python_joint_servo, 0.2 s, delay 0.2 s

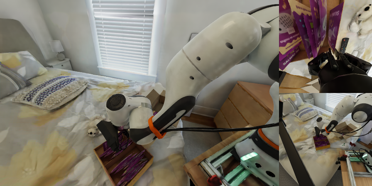R joints 70 47 -15 -102 -16 148 146, 410 526 74, 30 -12 -94, 92 30 26, 20. Camera 26 615 624, 74 -36 -56, -42 -91 4
arm.servo_j([1.224, 0.817, -0.260, -1.772, -0.272, 2.587, 2.551])
arm.gripper.move(0.020)

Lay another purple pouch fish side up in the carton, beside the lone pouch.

arm.servo_j([1.214, 0.850, -0.227, -1.692, -0.238, 2.517, 2.527])
arm.gripper.move(0.019)
